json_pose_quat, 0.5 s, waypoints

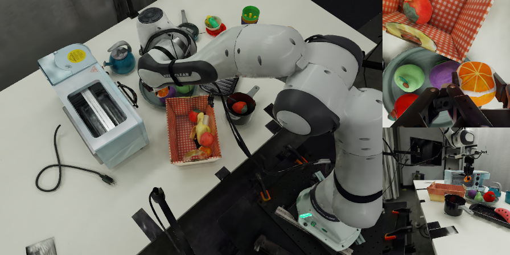R 651 160 162, 0 1 -100, 19 98 1, 45. Camera 113 469 1059, 35 -29 -89, -65 -76 -1
{"arm": {"position": [0.651, 0.160, 0.162], "rotation": [0.001, 0.097, 0.995, 0.004], "gripper": 0.045}}

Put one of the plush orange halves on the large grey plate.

{"arm": {"position": [0.731, 0.141, 0.114], "rotation": [0.001, 0.088, 0.996, -0.002], "gripper": 0.005}}
